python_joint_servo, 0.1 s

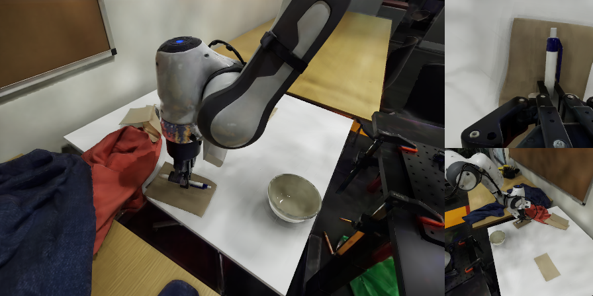R joints 1 61 10 -92 -17 152 12, 635 132 35, -1 2 -100, -13 99 2, 11. Camera 453 450 508, 21 -70 -69, -93 -36 9
arm.servo_j([0.021, 1.071, 0.177, -1.609, -0.289, 2.650, 0.217])
arm.gripper.move(0.011)

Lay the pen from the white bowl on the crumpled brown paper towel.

arm.servo_j([0.050, 1.099, 0.158, -1.577, -0.294, 2.652, 0.249])
arm.gripper.move(0.000)
